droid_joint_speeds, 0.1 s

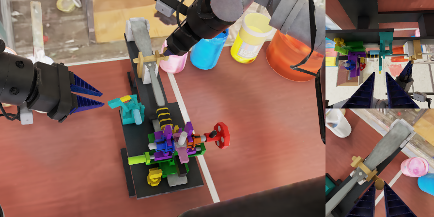R joints -80 -35 58 -59 -76 63 -93, 573 -60 230, 36 33 -87, 67 -74 0, 18. L joints -45 46 -12 -64 104 91 -6, 429 146 269, -2 -80 -60, 100 -4 1, 24. Camera 38 198 856, 49 -26 -83, -28 -95 14

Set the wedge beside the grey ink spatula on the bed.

[-0.01, -0.01, -0.01, -0.01, -0.01, 0.02, 0.00, 1.00, 0.00, 0.00, 0.00, 0.00, 0.00, 0.00, 0.00, 0.77]
